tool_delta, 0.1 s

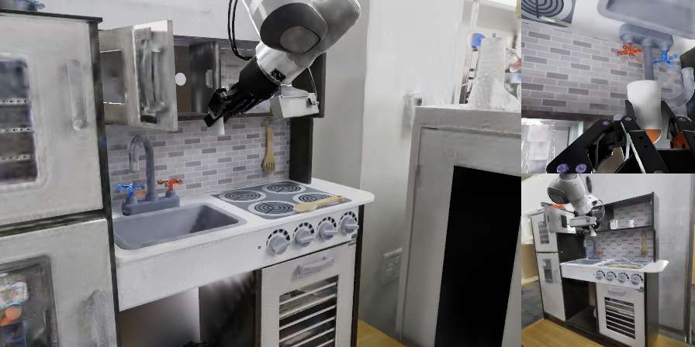R -89 69 843, -67 59 45, -56 0 -83, 31. Camera 273, 0 21 98, 100 0 0

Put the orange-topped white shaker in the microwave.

R472516504498500499469
